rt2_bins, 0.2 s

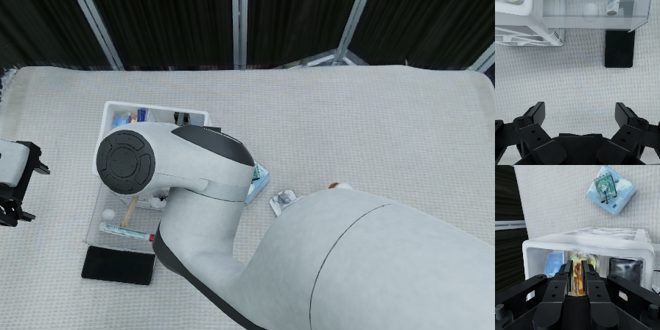R 455 122 234, 45 -2 -89, -89 5 -45, 12. L 351 410 200, 0 -8 -100, -100 5 0, 85. Camera 173 -5 884, 36 1 -93, 6 -100 1

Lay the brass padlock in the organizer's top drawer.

0 128 128 128 128 128 128 220 128 128 128 128 128 128 1
